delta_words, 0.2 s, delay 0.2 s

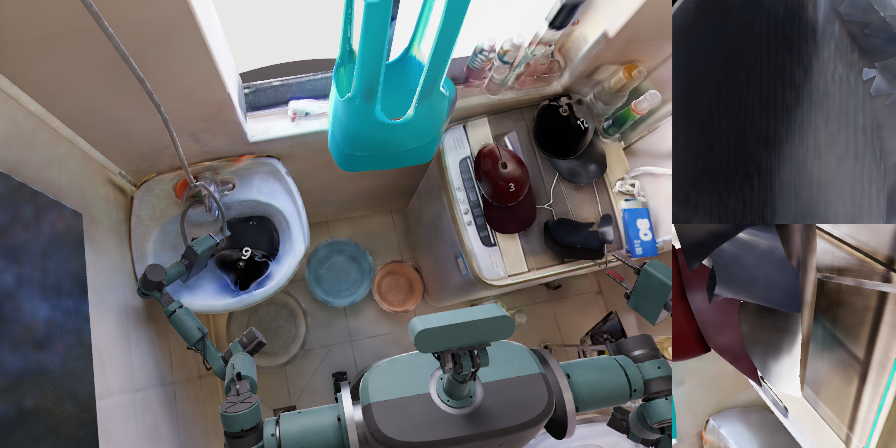R 697 1175 187, -46 55 70, 16 83 -54, 59. L -356 1422 297, 51 63 58, 47 -77 43, 80. Camera 2127, 0 97 24, 100 0 0

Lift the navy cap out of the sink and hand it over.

R right 0 tipaway 0 open 1 L right 9 up 16 away 12 tipaway 5 tipright 4
